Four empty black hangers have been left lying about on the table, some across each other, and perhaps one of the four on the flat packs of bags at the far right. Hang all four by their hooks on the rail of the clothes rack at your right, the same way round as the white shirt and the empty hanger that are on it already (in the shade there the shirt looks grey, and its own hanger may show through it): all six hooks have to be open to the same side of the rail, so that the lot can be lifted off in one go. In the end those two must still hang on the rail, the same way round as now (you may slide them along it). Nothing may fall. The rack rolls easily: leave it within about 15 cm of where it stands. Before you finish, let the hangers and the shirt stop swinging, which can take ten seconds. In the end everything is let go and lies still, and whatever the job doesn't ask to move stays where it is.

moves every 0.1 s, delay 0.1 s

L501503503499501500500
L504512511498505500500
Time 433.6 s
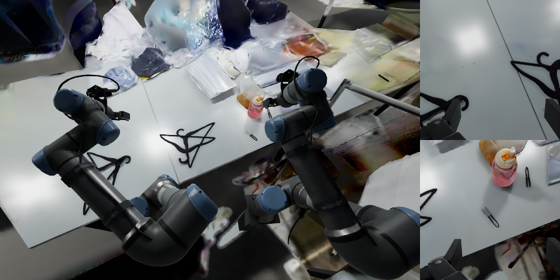C559 R574669395496589546600500507088 L390670380496589546600501506087

L509526522495510500500
L518543533493515500500
L529557541490519501500
L543571545488523501500
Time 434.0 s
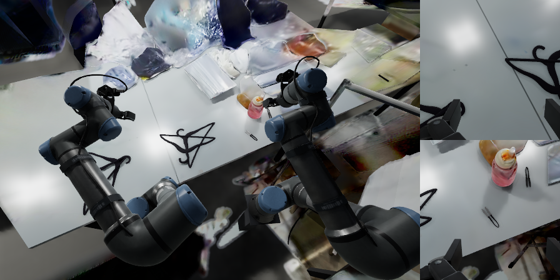C559 R574669395496589546600500507088 L394681389502591541600501493087

L558583544487526503500
L573593538487528504500
L585599527487529506500
L591601513487529507500
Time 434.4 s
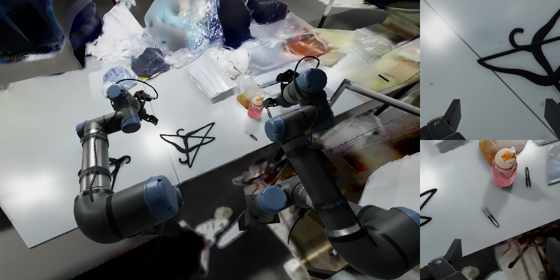C559 R574669395496589546600500507088 L416711405510597524592500461087

L592600499488528508500
L588594486490527508500
L578584476492524507500
L564570472494520507500
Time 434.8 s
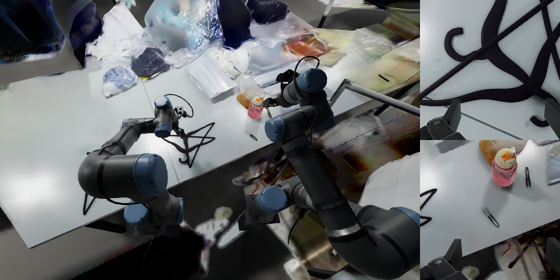C559 R574669395496589546600500507088 L448746405506600506573500432087

L547554474495515506500
L528534482497510504500
L512515491498504501500
L503504498
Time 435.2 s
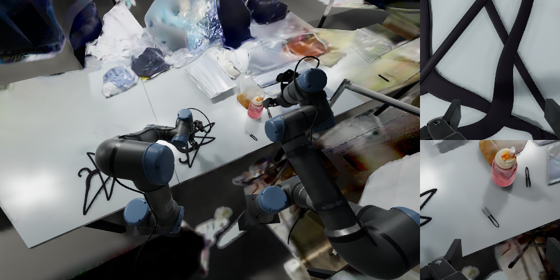C559 R574669395496589546600500507088 L465764397500600500560500420087

L501500500
hold
hold
hold
L501505500500500500461
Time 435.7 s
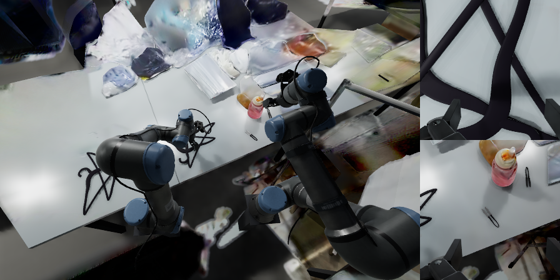C559 R574669395496589546600500507088 L465765397500600500560500420087

L503511500500500500461
L503515500500500500461
L502515499500500500476
L501512499500500500490
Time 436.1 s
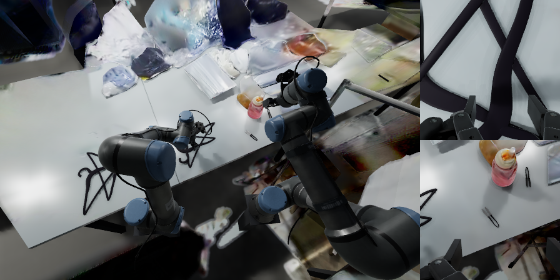C559 R574669395496589546600500507088 L466768398500600500560500420052

L501509499
L500506499
L500505499
L500504499
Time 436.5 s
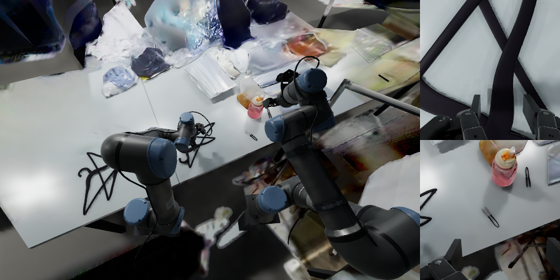C559 R574669395496589546600500507088 L466771398500600500560500420047

L500504499
L500503499500500500460
L500502499500500500460
L500501499500500500460
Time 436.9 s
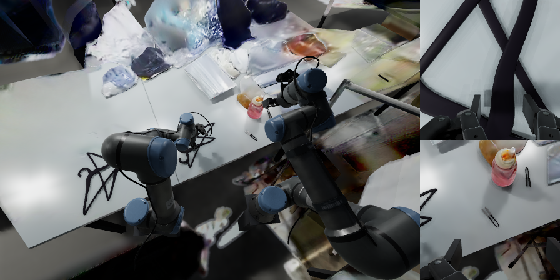C559 R574669395496589546600500507088 L466772398500600500560500420040

L500501499500500500467
L500501499500500500472
L500501499500500500472
L500501498499500500472
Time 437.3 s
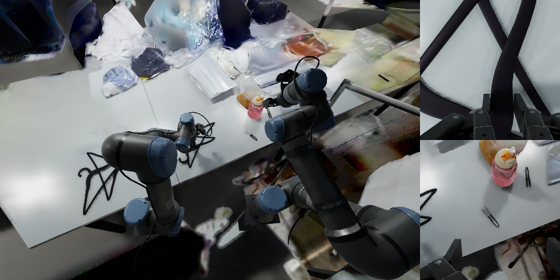C559 R574669395496589546600500507088 L466772398500600500560500420027

hold
hold
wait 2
L500492499
L500484499
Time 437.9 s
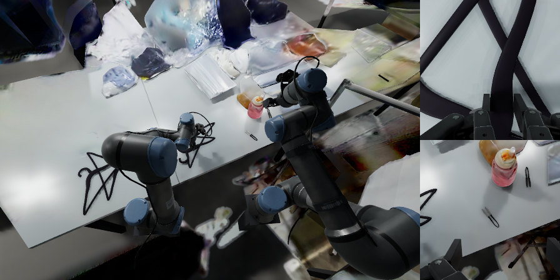C559 R574669395496589546600500507088 L466772397500600500560500420027

L501475501499496500490
L502473502498492501490
L505474503496485501490
L506476503495481501490
